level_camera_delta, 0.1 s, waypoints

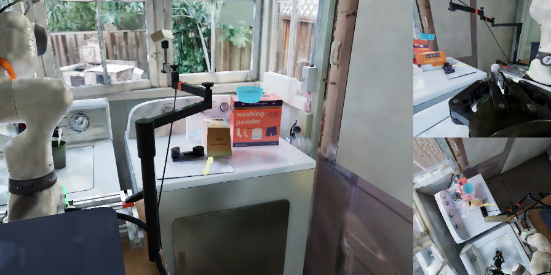R -564 415 1177, 92 1 -39, -39 1 -92, 15. Camera 565, 0 34 94, 100 0 0

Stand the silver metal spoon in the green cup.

R500500500500501502530
